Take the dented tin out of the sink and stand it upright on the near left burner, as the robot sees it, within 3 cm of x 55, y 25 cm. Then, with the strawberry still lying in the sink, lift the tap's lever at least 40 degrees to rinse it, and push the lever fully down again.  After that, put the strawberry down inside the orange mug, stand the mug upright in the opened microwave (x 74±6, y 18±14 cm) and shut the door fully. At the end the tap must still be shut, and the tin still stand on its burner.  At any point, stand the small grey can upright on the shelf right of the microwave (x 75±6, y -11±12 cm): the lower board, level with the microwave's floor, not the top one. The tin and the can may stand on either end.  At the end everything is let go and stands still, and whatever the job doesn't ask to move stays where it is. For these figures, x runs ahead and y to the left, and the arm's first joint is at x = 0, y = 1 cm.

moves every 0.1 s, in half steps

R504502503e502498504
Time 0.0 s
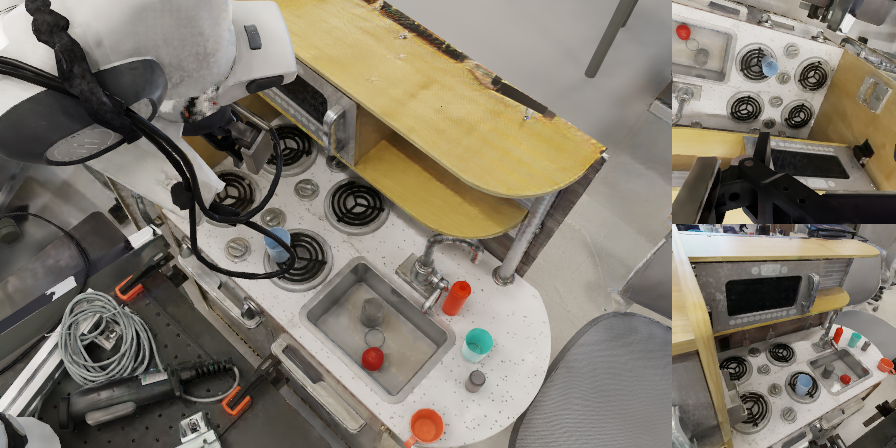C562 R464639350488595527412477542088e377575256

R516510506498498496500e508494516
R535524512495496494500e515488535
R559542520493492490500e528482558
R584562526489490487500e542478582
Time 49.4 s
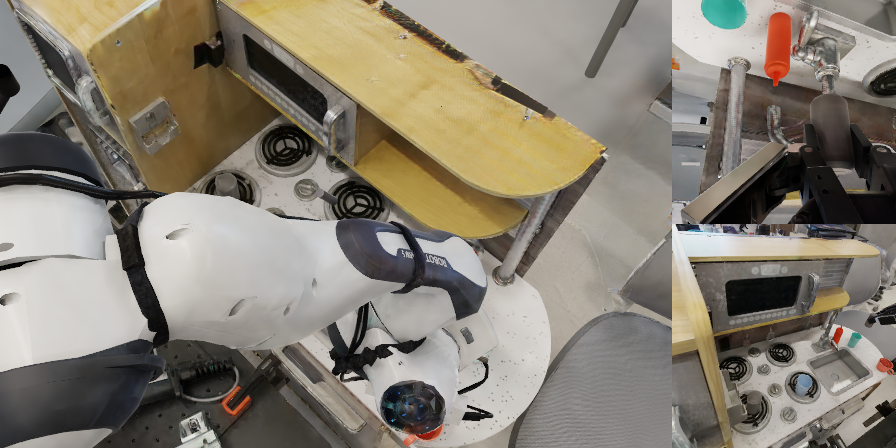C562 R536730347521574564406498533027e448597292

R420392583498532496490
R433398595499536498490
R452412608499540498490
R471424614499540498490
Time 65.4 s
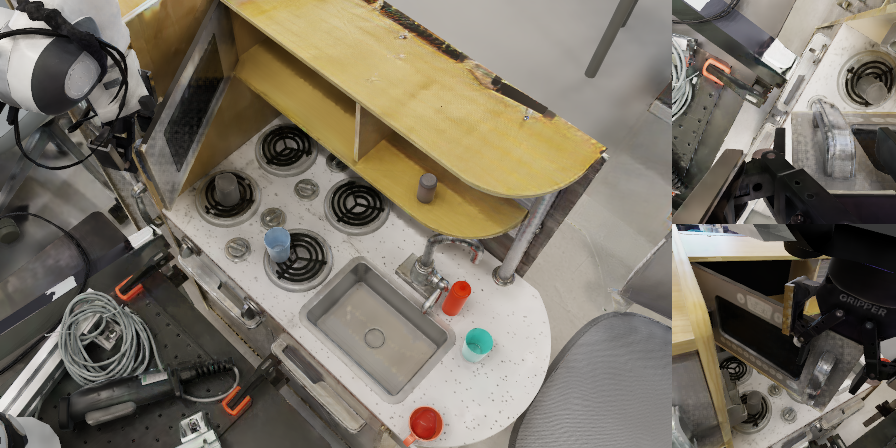C562 R426697387497600500524501597072e395571290

R504496509502500499509
R504500507
R502502504
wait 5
R501482502
R499462503
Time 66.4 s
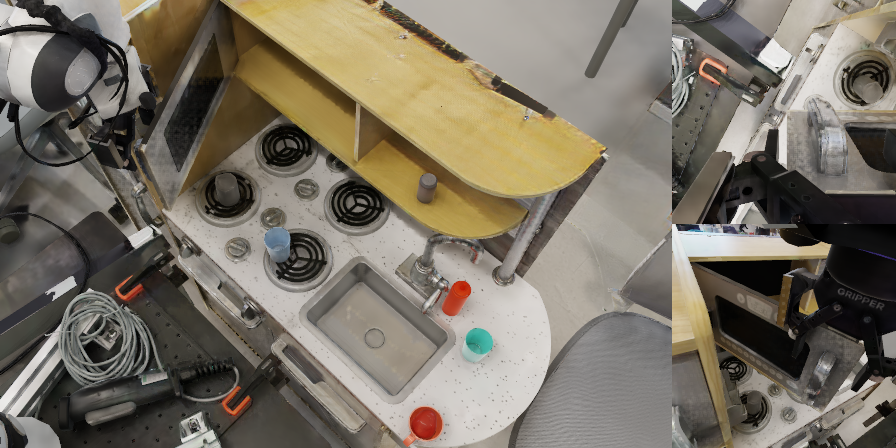C562 R426696388498600501524500597077e394571289

R498412501
R496368497497498499500
R534366479499488494500
R573382462499480489500
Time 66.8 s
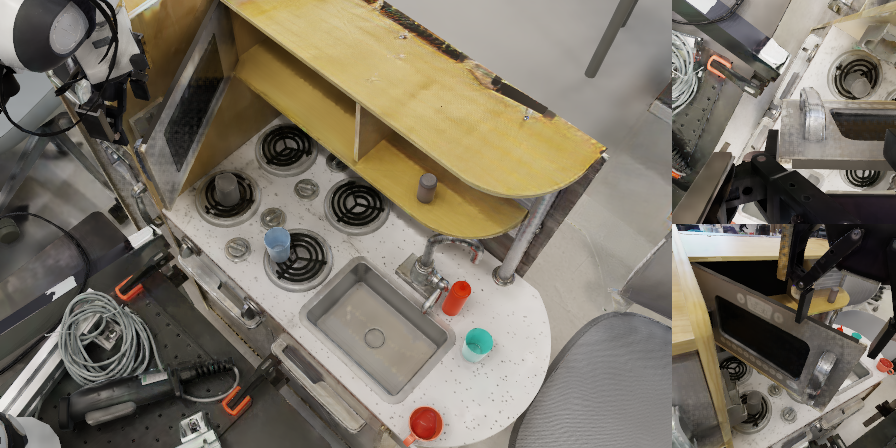C562 R427683389497600500524500597077e393571285

R613424445497472486500
R635458434496468482500
R615480444495472485500
R585490456495478489500
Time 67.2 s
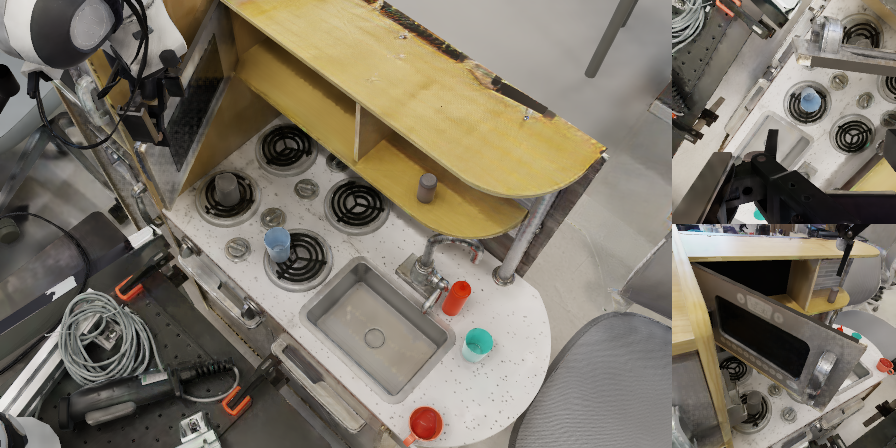C562 R443673382503600501512499599077e393570278

R548494475496484491500
R524494486496488493500
R514494491497492495500
R512494492497492495500
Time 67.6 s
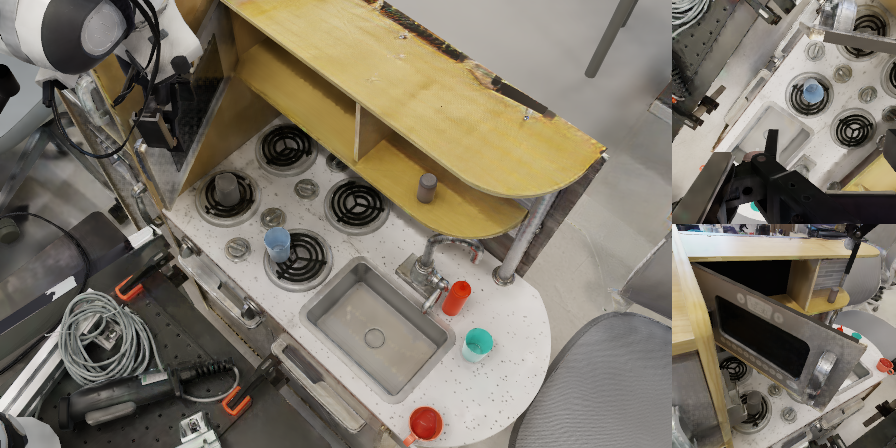C562 R448673380505600500508500600077e393571278

R512494492497494495500
R512494492497494495500
R510496493498496496500
R506496495
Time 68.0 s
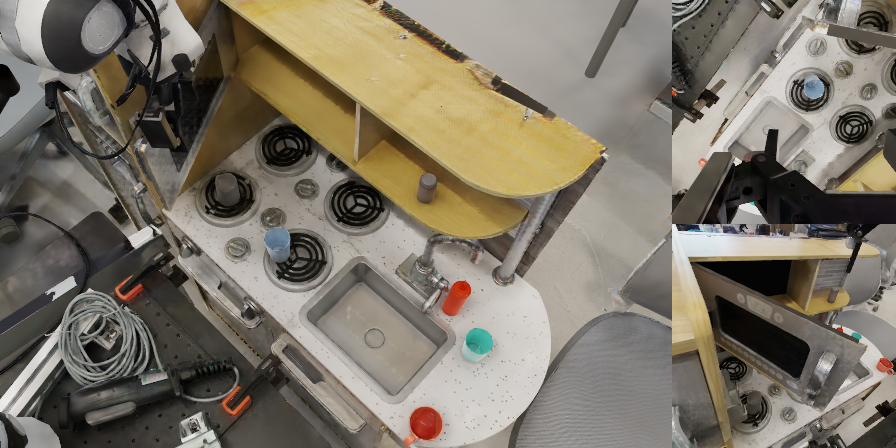C562 R449673380506600499506500600077e393571278

R503496496
R501498497
hold
hold
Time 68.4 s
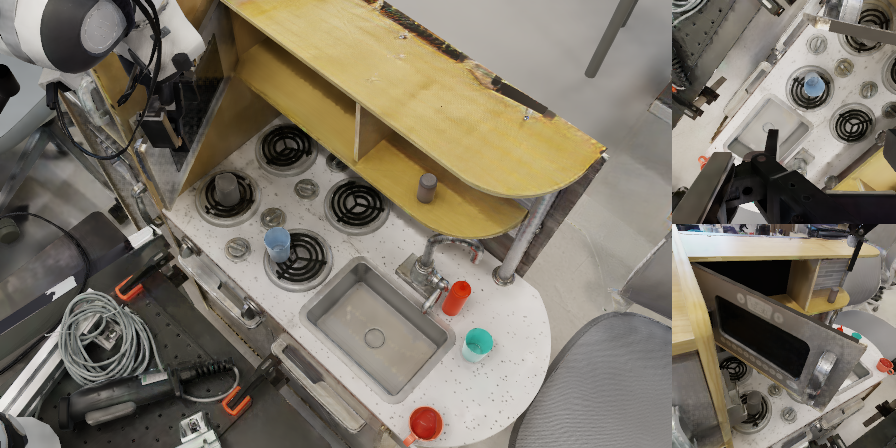C562 R449673379507600499505500600077e393570278

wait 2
R503504496e501500502
R513514489494502496500e502500513
R527530478485504492500e505500529
R543550466474508488500e513502549
R559572453466512485500e523504574
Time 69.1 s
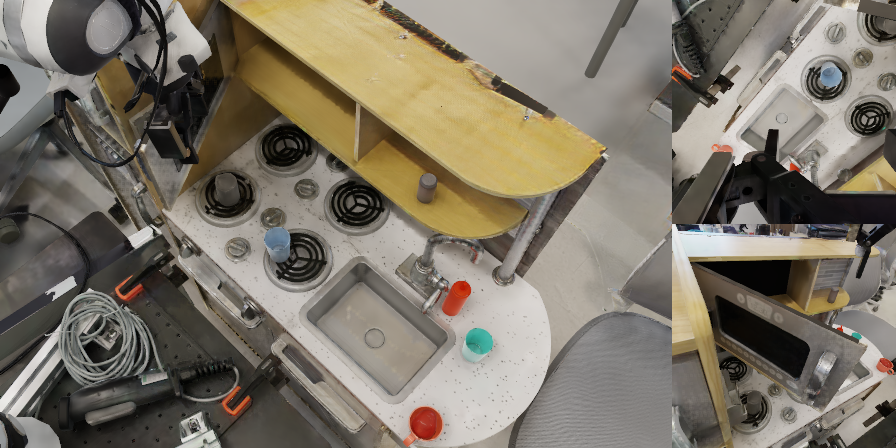C562 R454675374511599491506508600077e393571280

R575592443458516483500e536510596
R588604435450518480500e553516612
R600614427445520478500e571526623
R605622420442520477500e590538630
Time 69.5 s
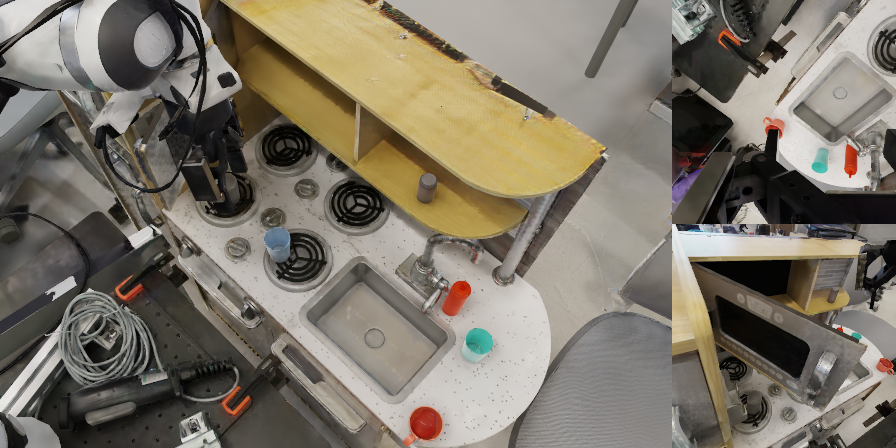C562 R467689360520592465514533594077e399572292

R608630416442518477500e611552626
R608638412444516476500e630568617
R605644413449512478500e649582601
R599652416455510480500e664598580
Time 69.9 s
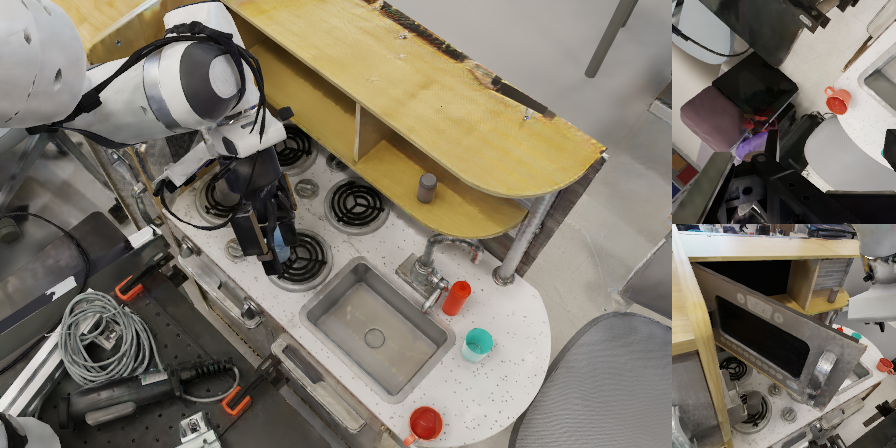C562 R483706343529573438525557578077e415580306

R590660425464508482500e674614555
R582668435473508482500e681630529
R575674448485508483500e681642501
R566676461496510482500e675654475
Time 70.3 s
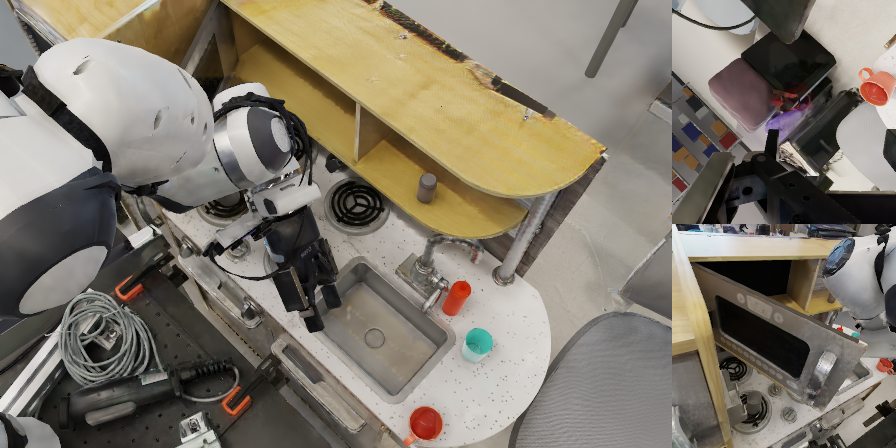C562 R496723330535559427531566568077e436593310

R560676473508512480500e663662447
R554670483519516480500e647668424
R549662492529520477500e630670406
R548648499534526474500e607672392
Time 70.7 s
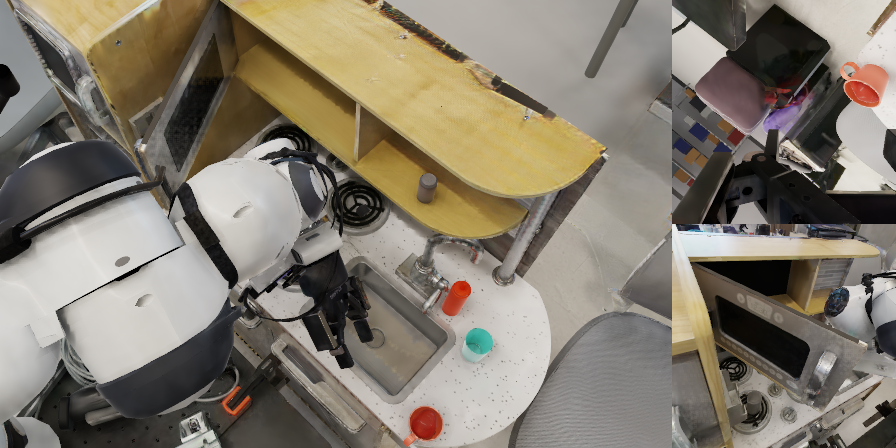C562 R509743324540557428542559569077e458613299

R549632500540532472500e586670385
R549616500543538470500e565666382
R549602496545544469500e544660385
R548586490545546469500e527650391
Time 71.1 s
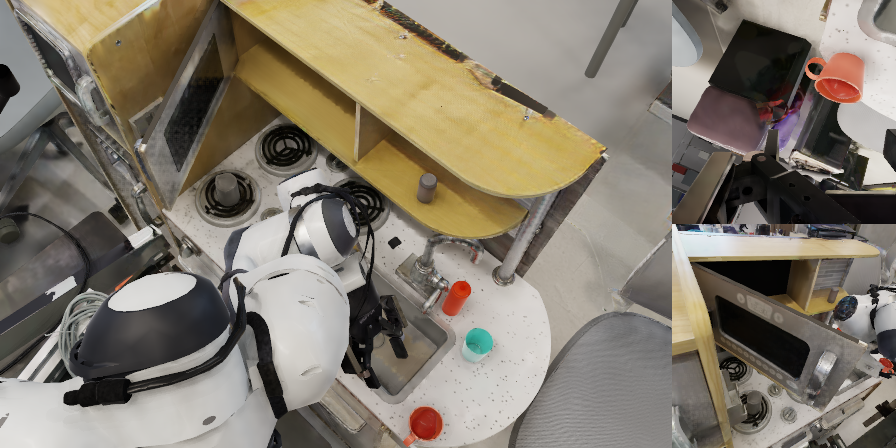C562 R521755320541562433561536570077e468633281

R546574484541546469500e512640401
R540564481537546471500e503628414
R531558481532542475500e494614429
R518552487528536480500e492598446
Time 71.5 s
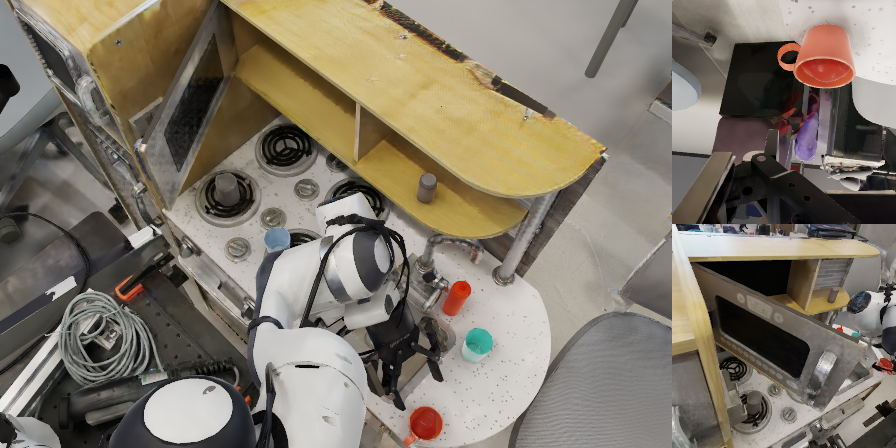C562 R535759312538565435581510557077e469650264

R506548495524528486500e491580462
R490544507518520491500e492560479
R478542519513512498500e496542495
R472538529509504500500
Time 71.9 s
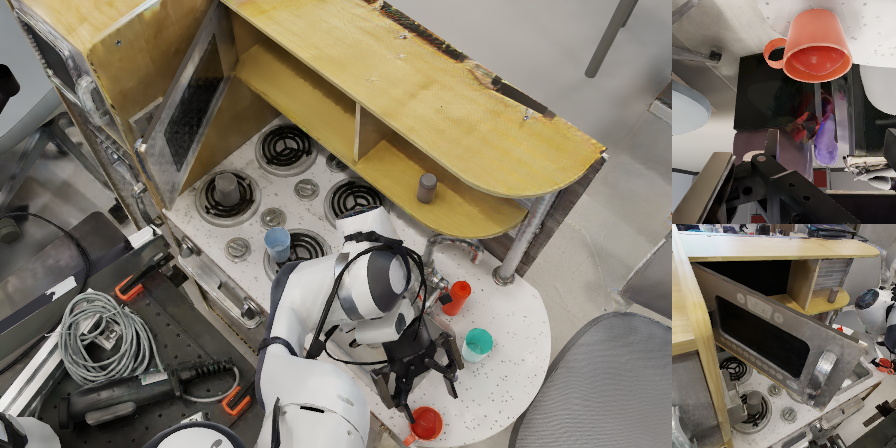C562 R539760307536567435587501549077e468656258

R469536533505500502500
R469534533
R470534530
R473528527
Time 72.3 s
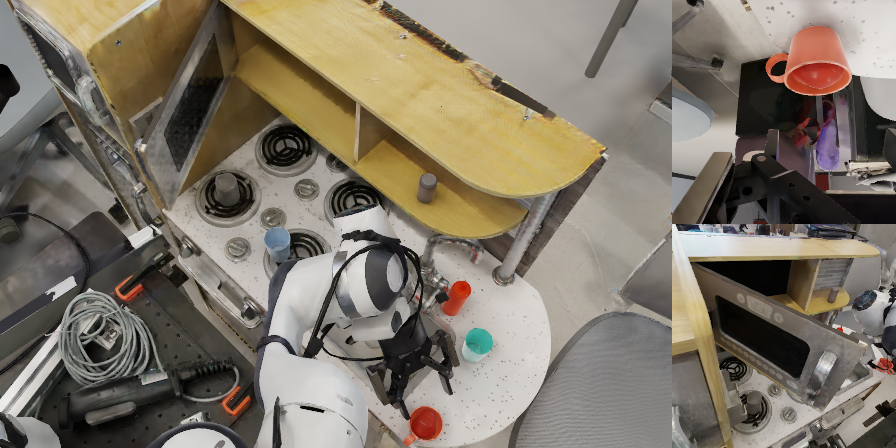C562 R536763310535569436588500548077e468658259

R482520518
R492510506
hold
R504498494
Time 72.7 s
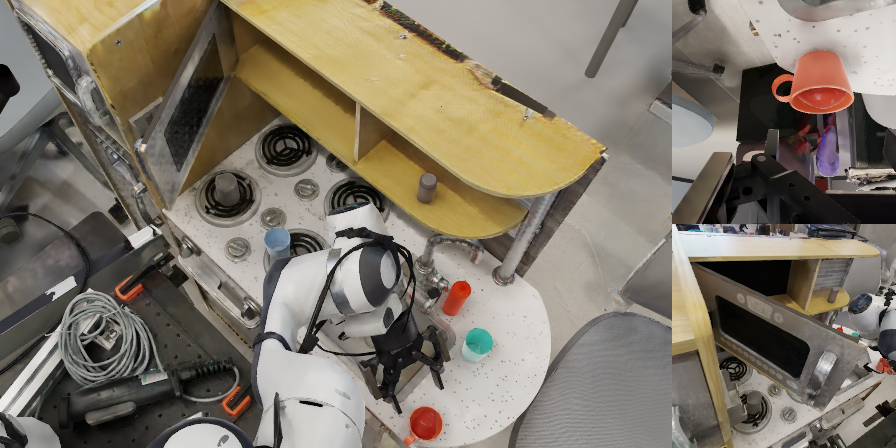C562 R534765312534570437587501549077e468660260

R506496495
R506494495
R505494497
R505494497
R504496498
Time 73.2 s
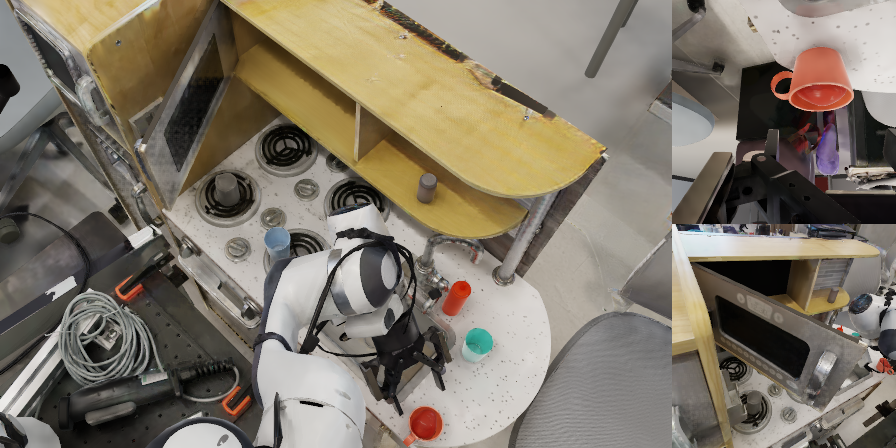C562 R535765312535569437587500548077e468660260

hold
hold
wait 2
R497502504
R502508499503500501509
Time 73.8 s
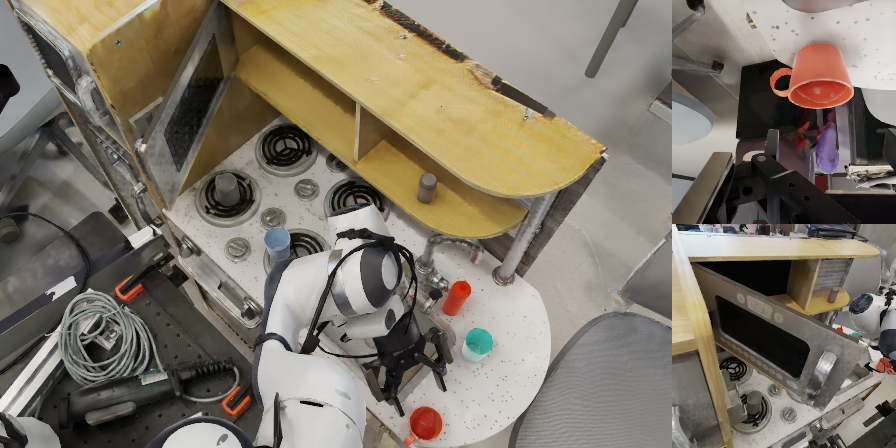C562 R535765311535569436587500549077e468659260

R504516494503500501509
R507532483501500502507e503488510
R513542476e504488513
R514544473
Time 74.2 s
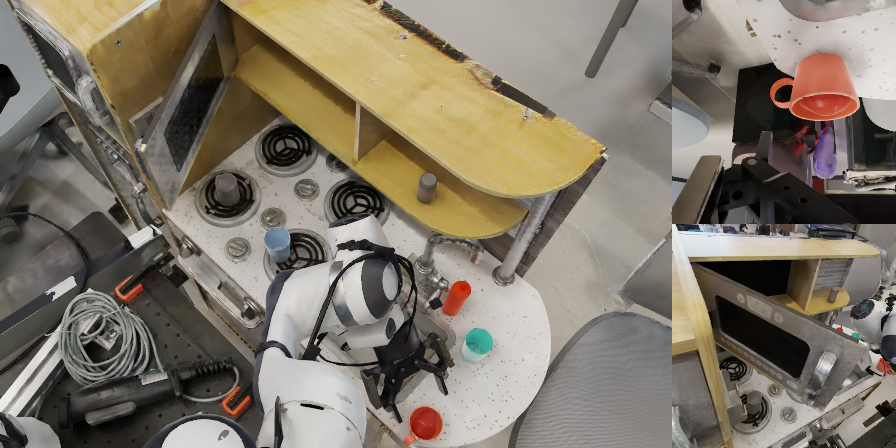C562 R536769309536569437587500550085e468659260

R512536479
R510530488
R506526495e506488526
R505524497e507486528
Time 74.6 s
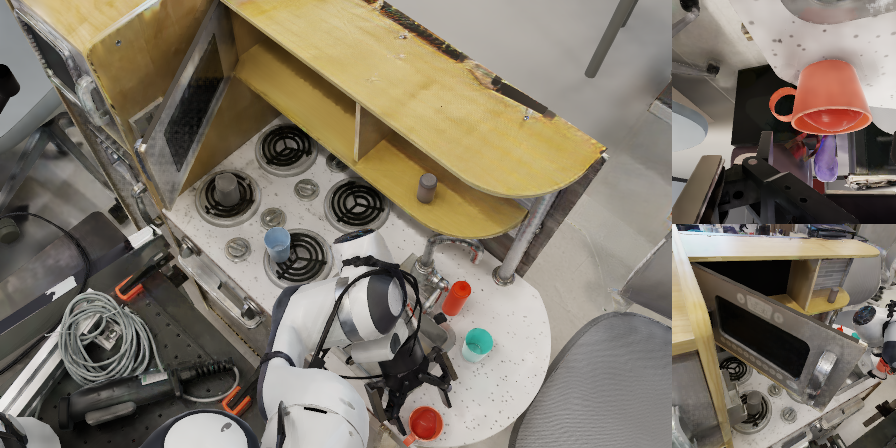C562 R537773306536569437587501550085e468659261

R504522498
R504516500
R502518499
R498520501
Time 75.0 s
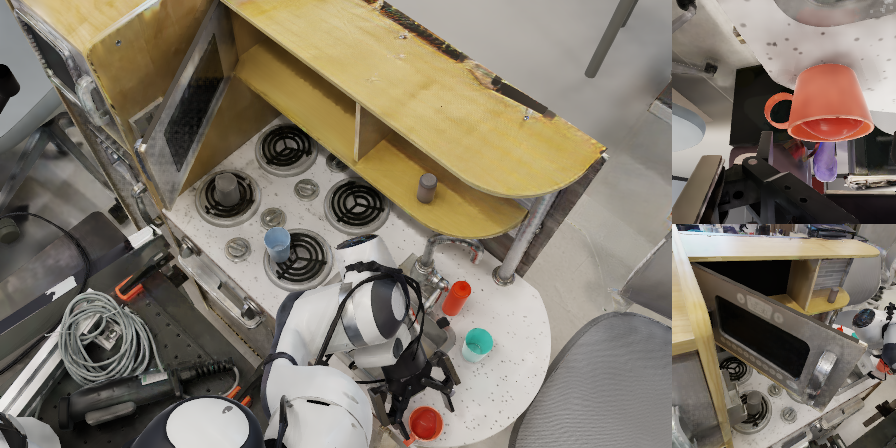C562 R539775304536569437586500550085e469658263

R495516503e504492518
R494514505e504492518
R495508507
R495504507
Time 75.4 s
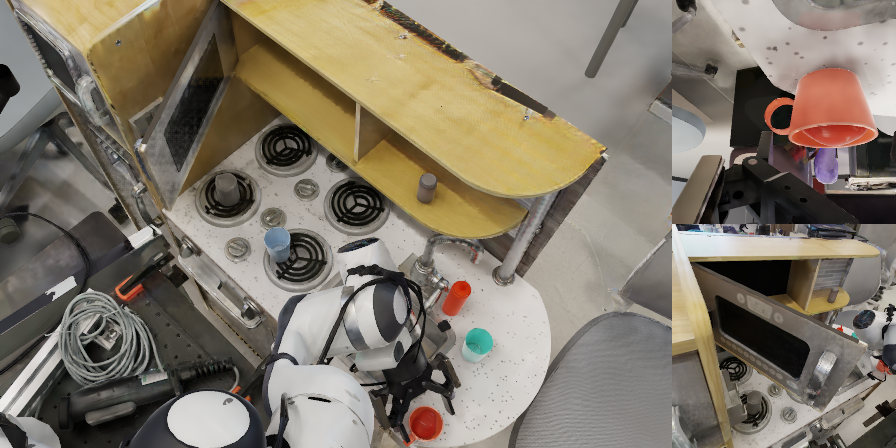C562 R539777304536569437587500550085e469657264

R493506508
R492506506
R495506504
R496504502
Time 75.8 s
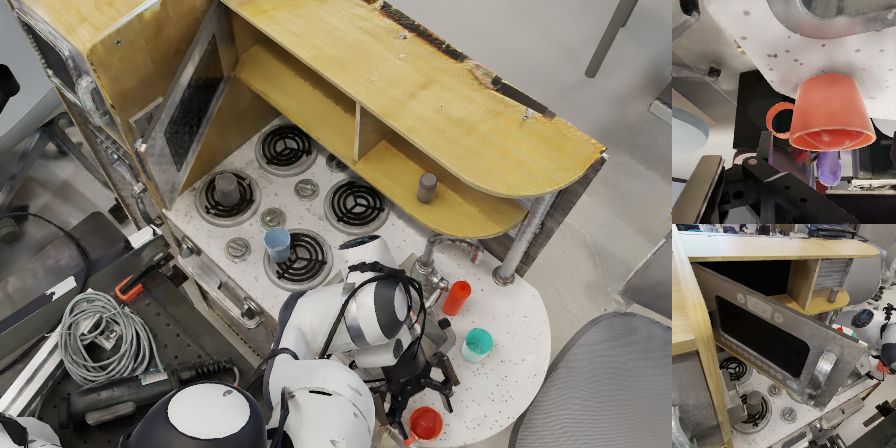C562 R538777305535569437587501549085e469657265

hold
hold
hold
R500502500502500499460
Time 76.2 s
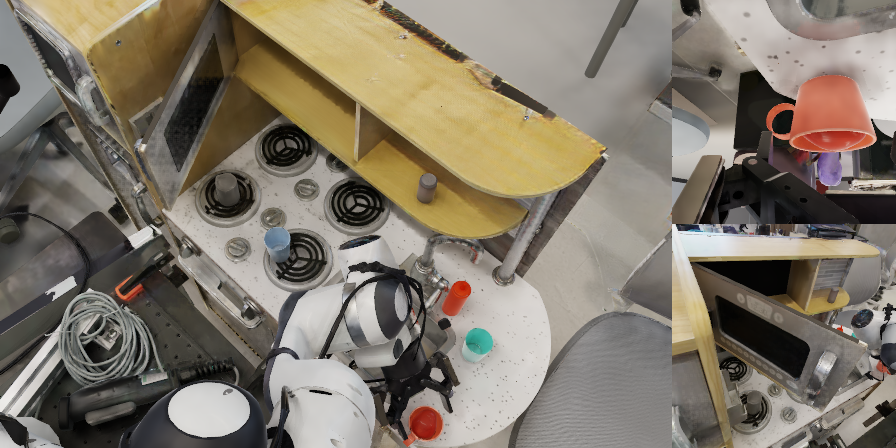C562 R538777305535569437587501549084e469657265

R500502500502500499460
R499500498500500500460
R499500498500500500460
R499500498500500500460
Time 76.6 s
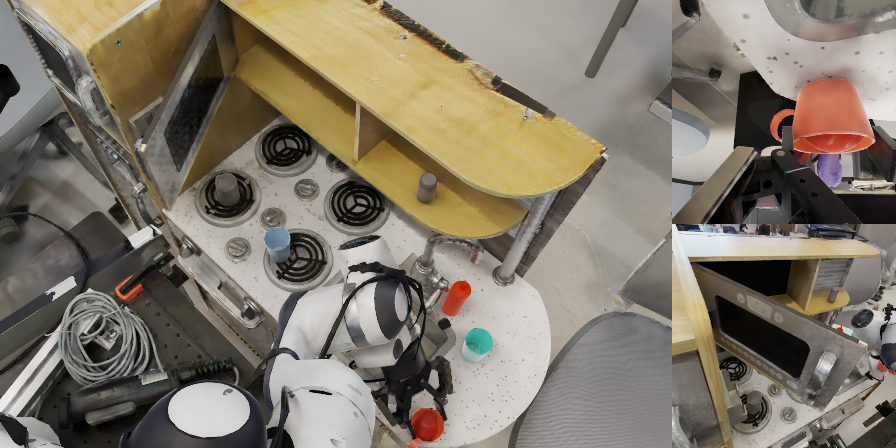C562 R538778305535569437587500549058e469657265

R499500498500500500460
R499500498500500500460
R499500498500500500460
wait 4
R498480501
R497458504
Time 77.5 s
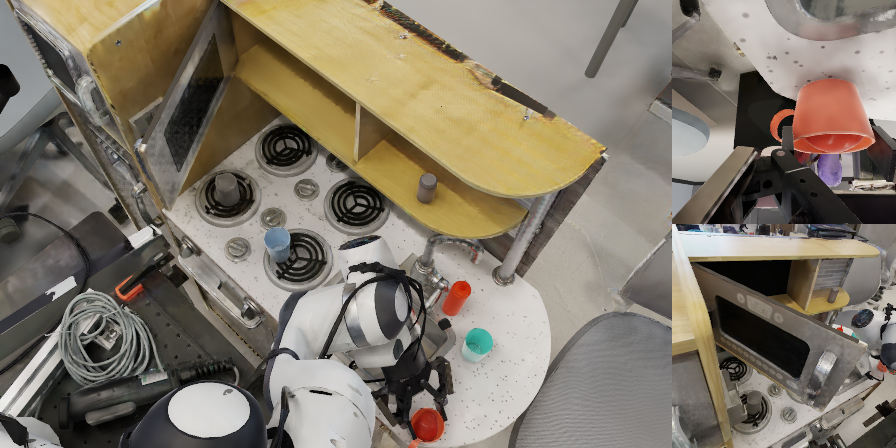C562 R539777305535569437587500548057e469656265

R493418512500496500490
R485382520500492500490
R473366536498482501490
R462364545495472503490
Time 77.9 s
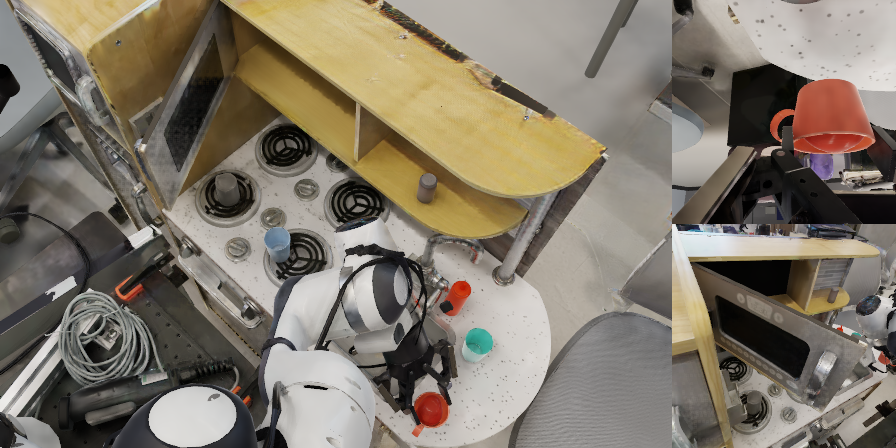C562 R539765310538571440586497552057e469649263

R451380559493460504490
R445396569492452502490
R441408575492446502490
R446412582494442501490
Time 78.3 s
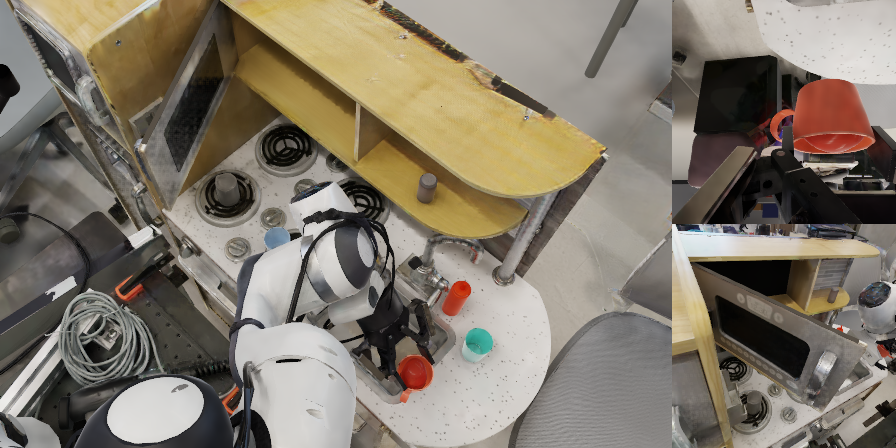C562 R530752322548571449573500568057e467637262

R454412587495438498490
R461410588496436497490
R463408589498436496490
R464406591497436495490
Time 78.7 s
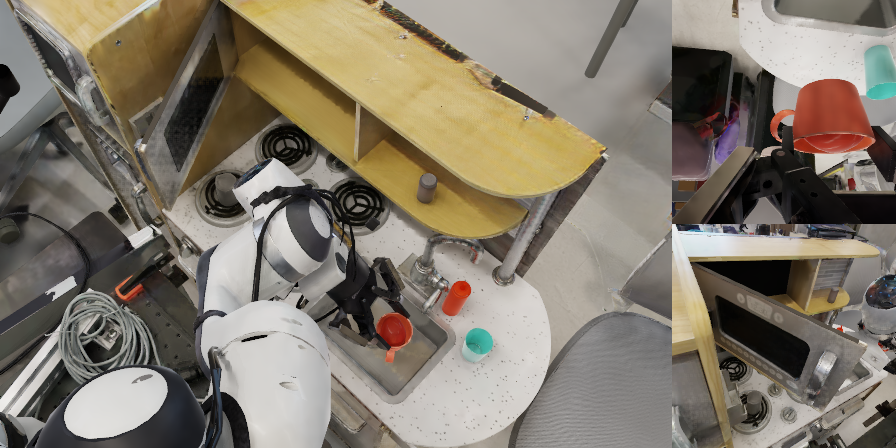C562 R523743334559572462554500584057e465630261

R464406591497436495490
R465406593496438493490
R466406594496438493490
R467406596496438493490
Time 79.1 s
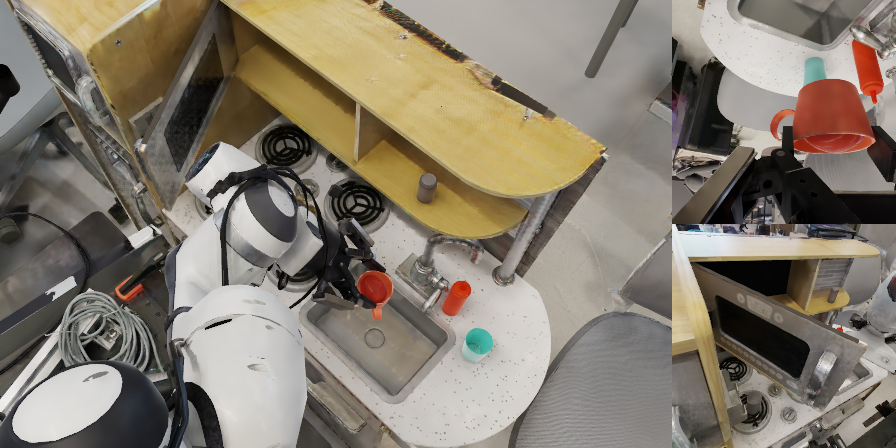C562 R514733350567572483524500597057e462621260

R467410596498438492490
R466412594497438490490
R465418593499438489490
R464422591499438489490e480472481
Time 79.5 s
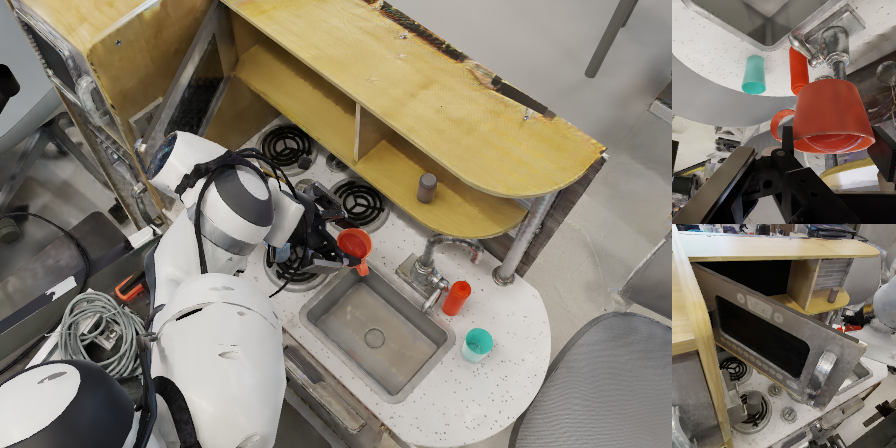C562 R507725363569573502498499600057e460617259

R464426591499440489490
R464430591499440489490
R462434592501440488490
R462436592501440488490
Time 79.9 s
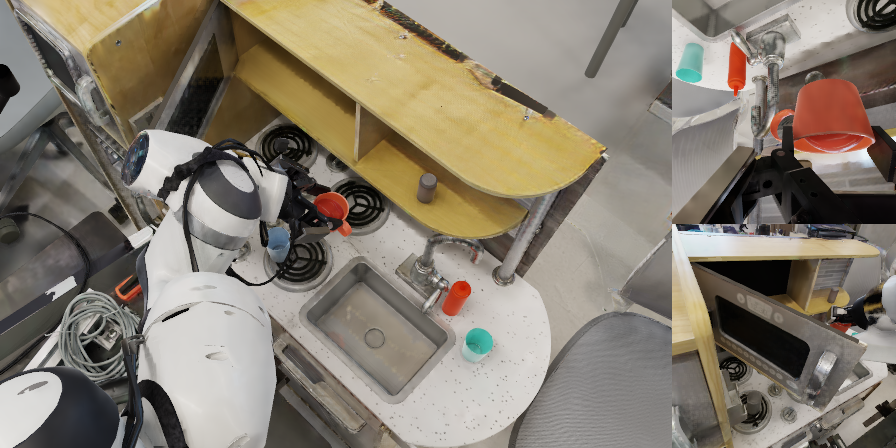C562 R496719378564573525466498594057e459615258

R462440592501442488490
R462442592501442488490
R462446594503442488490
R463448598503442488490
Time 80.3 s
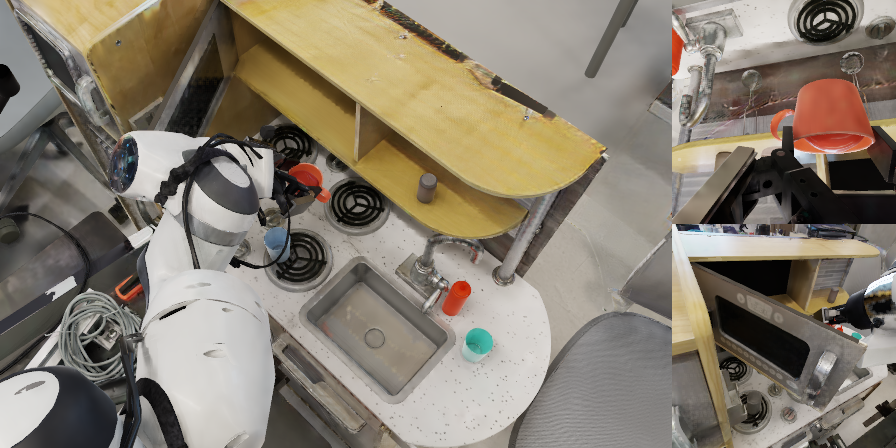C562 R487716387555573540443498582057e458615258

R476452605505446487490
R487456611505450487490
R511466617505460488490
R528474622504466489490
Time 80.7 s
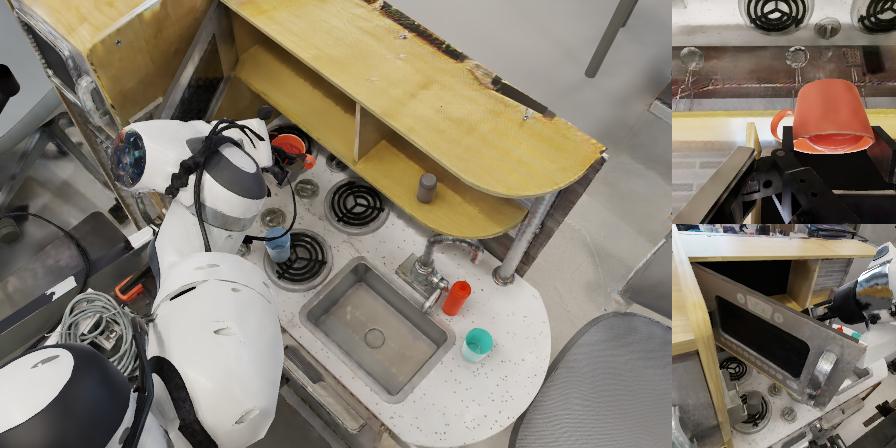C562 R480713401544572554424498564057e461617263

R555484627505476491490
R573492631504484494490
R585498628505490496490
R588502626505494496490
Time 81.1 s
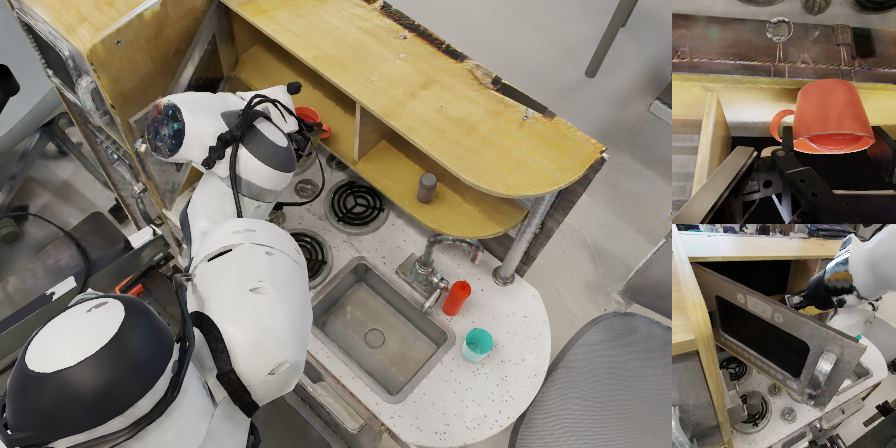C562 R487714416541571557419499559057e465622274

R573508600503496496490
R557512575
R539510548
R530504530
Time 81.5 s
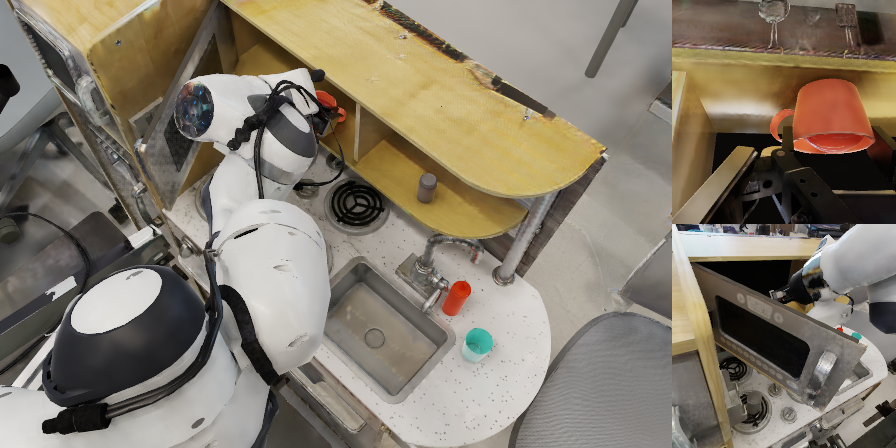C562 R492717425541571558419499558057e467629282

R526496521
R523496515
R522496514
R522496514
